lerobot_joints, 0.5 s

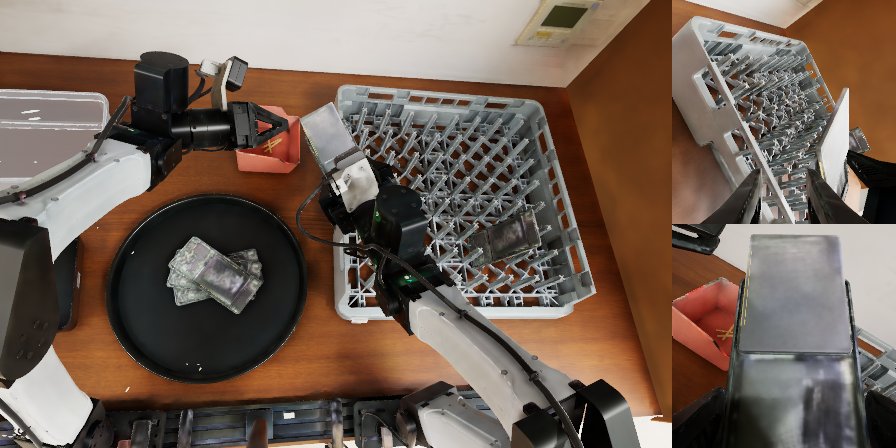R joints 19 75 31 24 3 -22, 383 -127 192, 91 26 -33, 37 -86 36, 73. L joints -15 110 75 7 50 -32, 454 -11 215, 34 -89 -29, -45 -43 79, 24. Camera 48 -12 760, 39 -15 -91, -3 -99 15
{"right_j1.pos": 18.6, "right_j2.pos": 75.3, "right_j3.pos": 31.5, "right_j4.pos": 24.2, "right_j5.pos": 3.3, "right_j6.pos": -21.9, "right_grip.pos": 78, "left_j1.pos": -14.5, "left_j2.pos": 109.9, "left_j3.pos": 74.7, "left_j4.pos": 7.2, "left_j5.pos": 49.7, "left_j6.pos": -32.3, "left_grip.pos": 26}

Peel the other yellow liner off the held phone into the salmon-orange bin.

{"right_j1.pos": 18.5, "right_j2.pos": 76.6, "right_j3.pos": 31.5, "right_j4.pos": 24.4, "right_j5.pos": 3.7, "right_j6.pos": -3.0, "right_grip.pos": 57, "left_j1.pos": -20.0, "left_j2.pos": 106.6, "left_j3.pos": 68.9, "left_j4.pos": 17.4, "left_j5.pos": 42.4, "left_j6.pos": -47.8, "left_grip.pos": 27}
